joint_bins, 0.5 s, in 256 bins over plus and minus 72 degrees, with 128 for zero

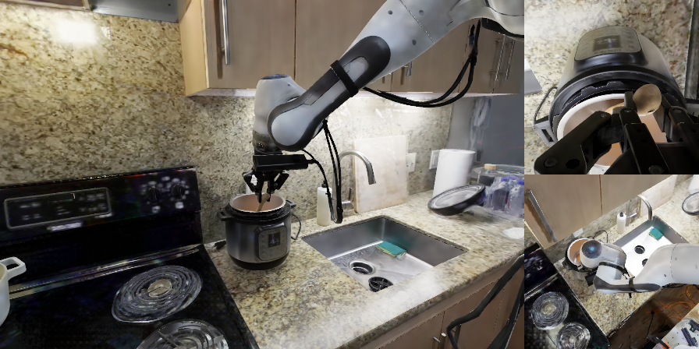R joints -38 24 52 -115 -39 141 48, 653 109 424, 29 -6 -96, 18 98 0, 23. Camera 3 423 675, 88 -42 -24, -43 -90 -2

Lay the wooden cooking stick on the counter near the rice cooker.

103 97 151 107 159 138 109 0
